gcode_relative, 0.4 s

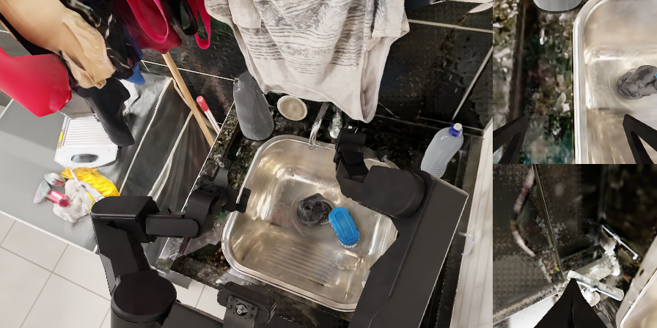R 634 -35 88, 87 24 -43, -45 6 -89, 0. L 375 228 66, 59 -1 -80, -2 -100 0, 99. Camera 90 -139 1029, 34 33 -88, 37 -91 -19

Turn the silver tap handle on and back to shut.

T1 G91 G1 X4.9 Y0.1 Z-7.5 A-0.1 B0.1 C-0.2 S0.0
